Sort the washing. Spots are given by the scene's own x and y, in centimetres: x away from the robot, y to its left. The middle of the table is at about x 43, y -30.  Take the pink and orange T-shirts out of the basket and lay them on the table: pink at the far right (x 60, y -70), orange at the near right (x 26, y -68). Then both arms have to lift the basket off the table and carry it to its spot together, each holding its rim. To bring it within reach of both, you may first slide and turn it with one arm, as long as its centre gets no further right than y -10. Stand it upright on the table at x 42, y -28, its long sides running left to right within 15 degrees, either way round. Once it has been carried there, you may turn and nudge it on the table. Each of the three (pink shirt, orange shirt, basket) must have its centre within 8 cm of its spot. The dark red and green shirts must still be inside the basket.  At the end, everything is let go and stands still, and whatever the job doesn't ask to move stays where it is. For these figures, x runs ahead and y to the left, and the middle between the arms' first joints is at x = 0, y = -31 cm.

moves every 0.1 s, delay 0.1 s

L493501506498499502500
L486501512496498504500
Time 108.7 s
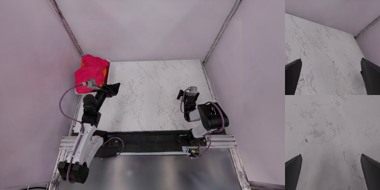C561 R581725382519520596598502481087 L452667366535495593573439469087

L468502528490496510500
L455501540486495515500
L446502549482495520500
L445507550480496522500
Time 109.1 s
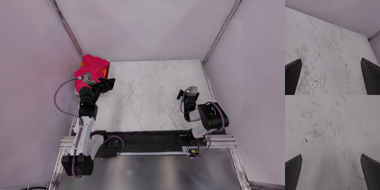C561 R581725382519520596598502481087 L438668379524511596580442486087

L446515549477497523500
L445514548477497524500
L444516550477496524500
L442520551476495524500
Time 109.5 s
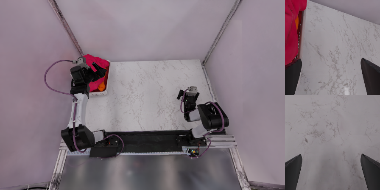C561 R581725382519520596598502481087 L421670399515537592590457502087

L440524551474493525500
L437525551474491525500
L441523545475491524500
L444522537476491522500
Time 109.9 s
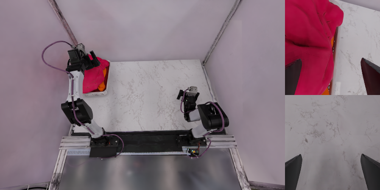C561 R581725382519520596598502481087 L404675420499557582597479516087

L456519520480493518500
L467515508483495514500
L480512493487497509500
L487504489491498506500
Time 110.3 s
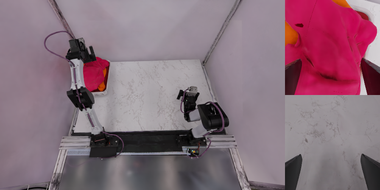C561 R581725382519520596598502481087 L394680429486568572597496523087

L492503488494499504500
L493500491497499503500
L494499495
L494499496
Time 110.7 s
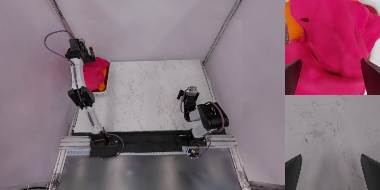C561 R581725382519520596598502481087 L394681427485570570597498523087

L495499497
L496498497
L497498498
L498498499
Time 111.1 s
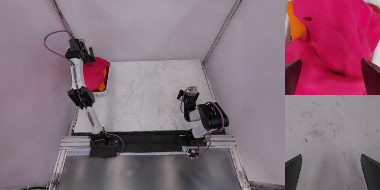C561 R581725382519520596598502481087 L392681427483571569597500524087

L500498499
L500498500
L501498500
L501497500
L501497500
L501497500
L501497500
L500498500
L501498500
L501498500
L501498500
L500497500
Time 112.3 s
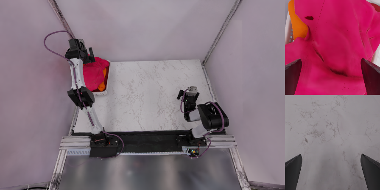C561 R581725382519520596598502481087 L392681426483571569597500524087

L500497500
L500497500
L500497500
L500497501
L500498501
hold
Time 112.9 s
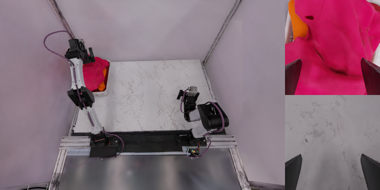C561 R581725382519520596598502481087 L392681427483570569597500524087

hold
L499503506
L498508511502500500500
L497516516
L496526519500500500500
L497532515496500499500
L498535512494500498500
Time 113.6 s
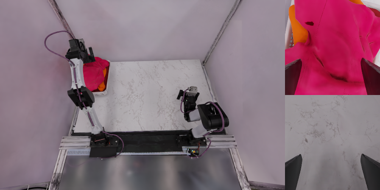C561 R581725382519520596598502481087 L392682429483568571597500524087

L498538509492500498500
L499535507492500498500
L499526505494500498500
L500520503495500498500
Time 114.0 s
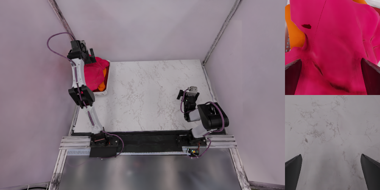C561 R581725382519520596598502481087 L391686431483570569597500524087

L500519502495500499460
L500520502495500498460
L500520502495500498460
L500520502495500498460
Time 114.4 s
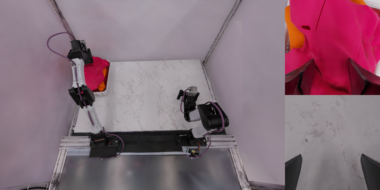C561 R581725382519520596598502481087 L391687431483571569597500524037

L500519501495500499460
L501515500496500499471
L501512498496500499475
L501511498497500499475
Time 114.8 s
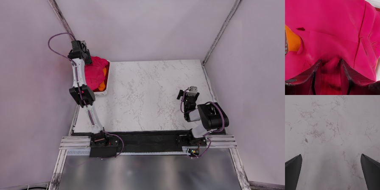C561 R581725382519520596598502481087 L391689432484572568597500523025

L501510498497500499476
L501501496
L502493495499500500490
L506471489502502500490
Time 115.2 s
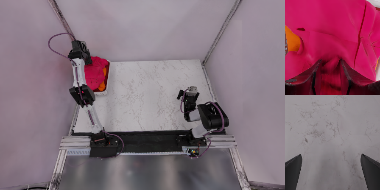C561 R581725382519520596598502481087 L391689432484572567597500523025

L509449484506503501490
L514426475512505502490
L519410471519508503490
L523401466523510504478
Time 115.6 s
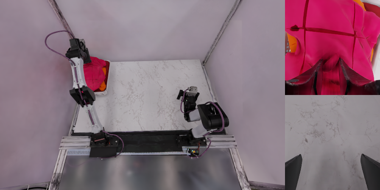C561 R581725382519520596598502481087 L393682427486573567597499522022

L526381466531512505479
L524375473535512506480
L523383477534512506490
L518408484528510506490
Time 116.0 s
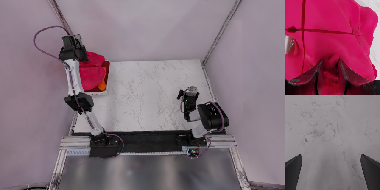C561 R581725382519520596598502481087 L399657416490559580599497515021

L515430489522509505490
L510446495518507505490
L508452496516505504490
L507452496516504504490
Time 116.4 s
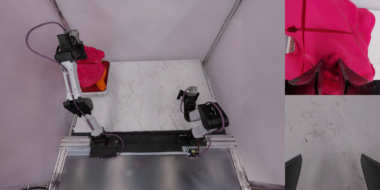C561 R581725382519520596598502481087 L401652415493555583599497510020

L506453496516504505490
L506452496516504505490
L506452496516504505490
L506455496515503504490
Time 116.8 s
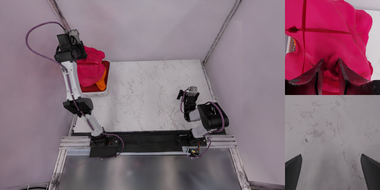C561 R581725382519520596598502481087 L402648414494551586600497509020

L504461497513502503490
L503473499510501502490
L501489503505501501490
L500504505
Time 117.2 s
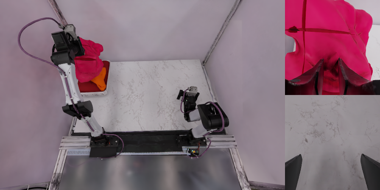C561 R581725382519520596598502481087 L403636412494539592600500507020

L499514506496500499490
L499517505495500499490
L499516505495500499490
L498516504495499499490
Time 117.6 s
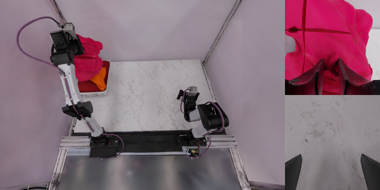C561 R581725382519520596598502481087 L403636413494538592600500507020

L498515504495499499490
L499511501496499499490
L499506499
L499500497
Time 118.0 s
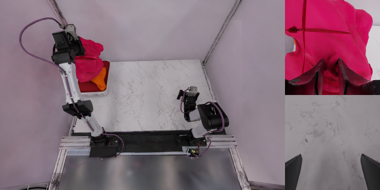C561 R581725382519520596598502481087 L402640414495543590600499507020

L499497497
L499497498
L500496499
L499495499
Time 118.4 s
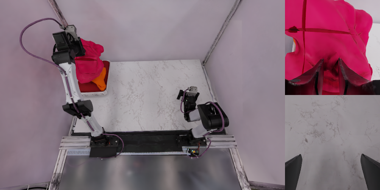C561 R581725382519520596598502481087 L402641414495544590600499507020

L499495499
L499495499
L500496499
L500497499
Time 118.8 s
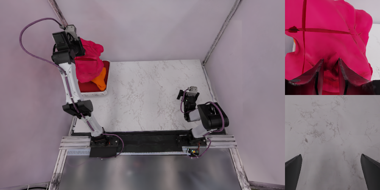C561 R581725382519520596598502481087 L402640414494543590600499507020

L500498500
hold
hold
hold
